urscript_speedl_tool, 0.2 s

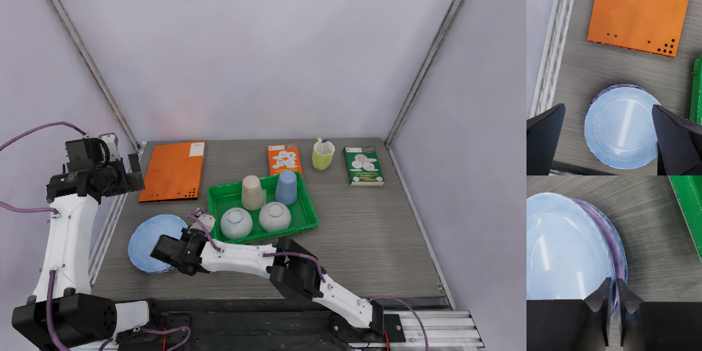R -259 811 357, -21 65 73, 88 45 -15, 5. L -410 613 454, -17 70 70, 97 0 24, 85. Camera 882, -1 78 62, 100 2 0

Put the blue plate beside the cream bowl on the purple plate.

speedl(in_tool([0.000, 0.000, 0.000, 0.00, 0.00, 0.00]), a=5) # right
rq_move(255) # right
speedl(in_tool([0.000, 0.000, 0.000, 0.00, 0.00, 0.00]), a=5) # left
rq_move(0) # left
